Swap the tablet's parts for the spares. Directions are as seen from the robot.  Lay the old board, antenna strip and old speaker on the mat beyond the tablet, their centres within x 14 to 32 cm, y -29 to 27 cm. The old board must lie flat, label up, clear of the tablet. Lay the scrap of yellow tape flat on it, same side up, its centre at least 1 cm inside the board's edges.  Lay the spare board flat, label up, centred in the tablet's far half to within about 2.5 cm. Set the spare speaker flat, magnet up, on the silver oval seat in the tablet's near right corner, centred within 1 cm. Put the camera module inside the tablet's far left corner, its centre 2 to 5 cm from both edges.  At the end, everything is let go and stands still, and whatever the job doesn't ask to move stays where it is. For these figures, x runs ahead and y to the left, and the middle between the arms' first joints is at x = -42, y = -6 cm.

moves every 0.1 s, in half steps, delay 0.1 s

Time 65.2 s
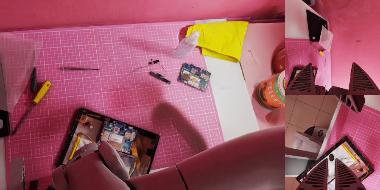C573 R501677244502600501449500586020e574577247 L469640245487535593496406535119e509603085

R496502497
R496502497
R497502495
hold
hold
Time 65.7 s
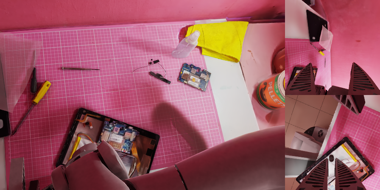C573 R501677244501600500449500586020e573577247 L469640245487535593496406535119e509603085

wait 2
R500502500
R498504500
R498510500
R498516502498498500500e498490502
R500518502e498486502
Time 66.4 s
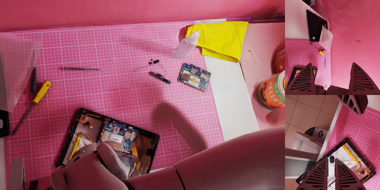C573 R501679243501600499448501586020e573578247 L469640245487535593496406535119e509603085

R497510508
R499508504
R500508502
R500506500e498488502
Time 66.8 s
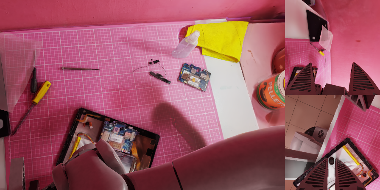C573 R500681243501600499448501585020e573577247 L469640245487535593496406535119e509603085

Re498486502
R500500502502500500495
R500502500502500500495
R502502500500500500495
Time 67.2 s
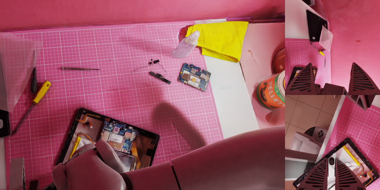C573 R500682243501600499448501585018e573576247 L469640245487535593496406535119e509603085

R502500500500500500495
R502500500500500500495
R502500500500500500495
R502494500500500500508
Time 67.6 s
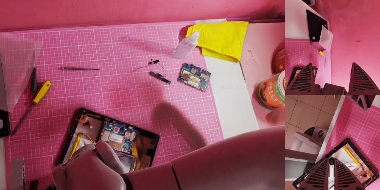C573 R500682243501600499448501585014e573575247 L469640245487535593496406535119e509603085

R502488500
R502478500
R502470500e497460504
R504474501e497456504
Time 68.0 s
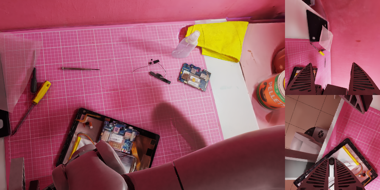C573 R501680243501600499448502585014e573574247 L469640245487535593496406535119e509603085

R496478510
R497486508
R499494504
hold
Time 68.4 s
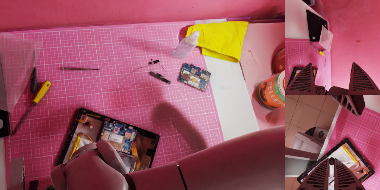C573 R501676243501600499448501585014e573569248 L469640245487535593496406535119e509603085

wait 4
R507492509500498500500
R513484520500496498500
R528478553502492498500
R538474579504488499500
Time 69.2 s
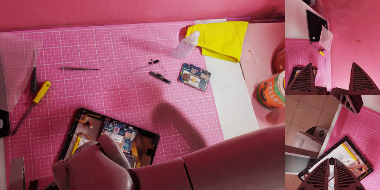C573 R503675246502600499446502584014e575566249 L469640245487535593496406535119e509603085

R551482606505484497500e550444514
R559490619505482497500e553456513
R559494631507482497500
R562500628507482497500
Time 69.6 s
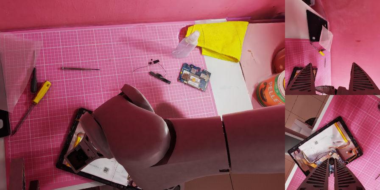C573 R513673266505600501437502577014e583558251 L469640245487535593496406535119e509603085

R562510626505480497500
R563516624504480499500
R560522615504482499500
R560526605503484496500
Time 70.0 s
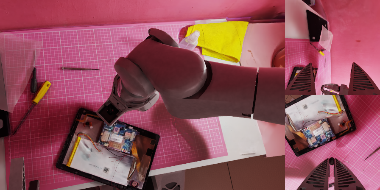C573 R526675291506600506426500568014e591558253 L469640245487535593496406535119e509603085

R545528581501488496500
R535530559500492498500
R520530528
R513528510
